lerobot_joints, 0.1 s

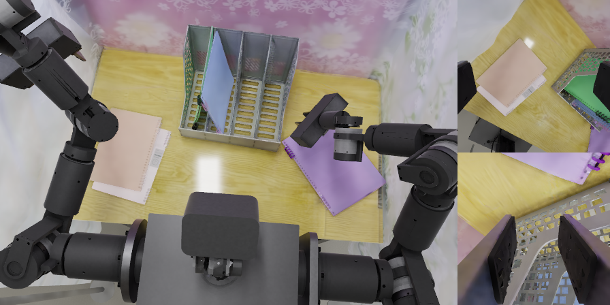R joints -121 -93 131 -120 -65 -22 38, 449 -209 141, 36 19 -92, -79 59 -19, 29. L joints -25 107 43 59 -112 134 -4, 414 402 430, 30 -3 -95, 61 -76 22, 86. Camera -12 -12 1239, 30 2 -95, 8 -100 1
{"right_j1.pos": -120.8, "right_j2.pos": -93.0, "right_j3.pos": 130.8, "right_j4.pos": -119.9, "right_j5.pos": -65.5, "right_j6.pos": -22.1, "right_j7.pos": 38.2, "right_grip.pos": 33, "left_j1.pos": -25.4, "left_j2.pos": 106.8, "left_j3.pos": 43.4, "left_j4.pos": 59.5, "left_j5.pos": -111.6, "left_j6.pos": 133.6, "left_j7.pos": -3.7, "left_grip.pos": 100}

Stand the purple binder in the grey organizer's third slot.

{"right_j1.pos": -122.2, "right_j2.pos": -93.3, "right_j3.pos": 131.5, "right_j4.pos": -119.0, "right_j5.pos": -65.0, "right_j6.pos": -23.5, "right_j7.pos": 38.9, "right_grip.pos": 33, "left_j1.pos": -25.4, "left_j2.pos": 106.8, "left_j3.pos": 43.4, "left_j4.pos": 59.5, "left_j5.pos": -111.6, "left_j6.pos": 133.6, "left_j7.pos": -3.7, "left_grip.pos": 100}
